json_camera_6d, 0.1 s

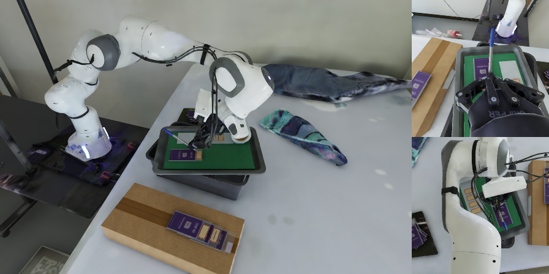R -47 30 837, -65 55 53, 9 -64 77, 7. Camera 714, 0 -77 -64
{"arm": {"position": [-0.047, 0.030, 0.837], "rotation": [-0.758, -0.541, -0.364, 0.087, -0.637, 0.766], "gripper": 0.007}}

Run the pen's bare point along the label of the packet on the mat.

{"arm": {"position": [-0.038, 0.010, 0.820], "rotation": [-0.785, -0.519, -0.340, 0.086, -0.634, 0.768], "gripper": 0.000}}
